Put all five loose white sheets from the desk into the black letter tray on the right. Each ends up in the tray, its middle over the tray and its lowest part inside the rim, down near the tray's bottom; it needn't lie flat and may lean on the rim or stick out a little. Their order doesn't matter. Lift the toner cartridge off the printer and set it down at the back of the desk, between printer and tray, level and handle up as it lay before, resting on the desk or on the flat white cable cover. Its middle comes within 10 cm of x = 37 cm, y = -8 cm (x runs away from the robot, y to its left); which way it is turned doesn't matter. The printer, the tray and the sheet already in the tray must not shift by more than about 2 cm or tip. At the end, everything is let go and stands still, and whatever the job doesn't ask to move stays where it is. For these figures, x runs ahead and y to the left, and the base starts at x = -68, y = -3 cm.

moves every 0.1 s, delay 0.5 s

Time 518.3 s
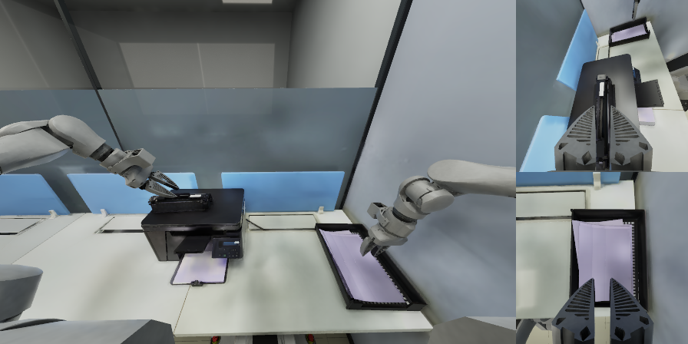C527 R614644345500599515600500499035e635531263 L413592379548582532510531405033e381522266 E500527

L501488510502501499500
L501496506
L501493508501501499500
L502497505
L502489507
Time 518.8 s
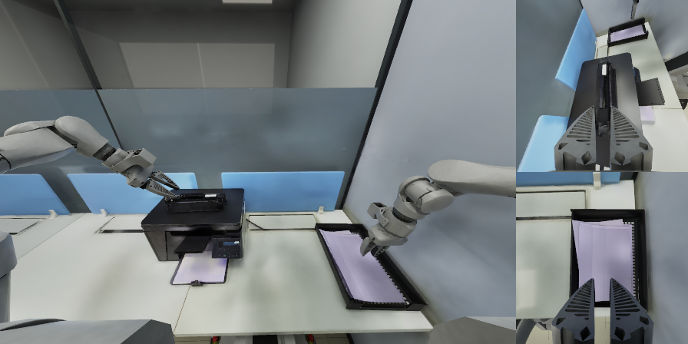C527 R614644344500599515600500499035e635531263 L412592382549582530509530405034e381519271 E500527

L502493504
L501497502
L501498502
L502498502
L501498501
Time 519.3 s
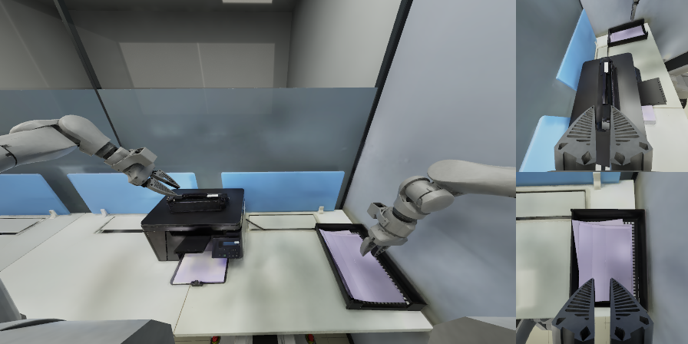C527 R614644344500599515600500499035e635531263 L412592383550582529508529405034e382517274 E500527

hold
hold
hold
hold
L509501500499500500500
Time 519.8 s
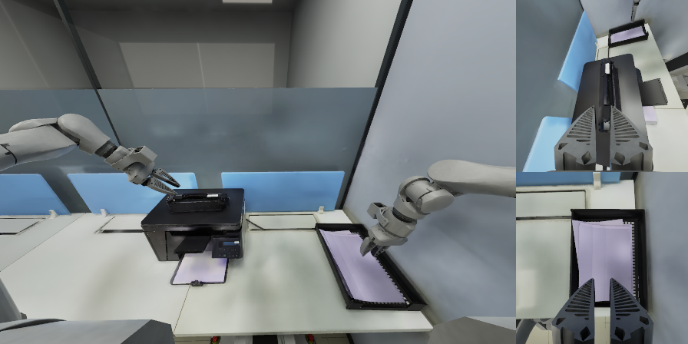C527 R614644344500599515600500499035e635531263 L412591384550581529508530405034e382517274 E500527

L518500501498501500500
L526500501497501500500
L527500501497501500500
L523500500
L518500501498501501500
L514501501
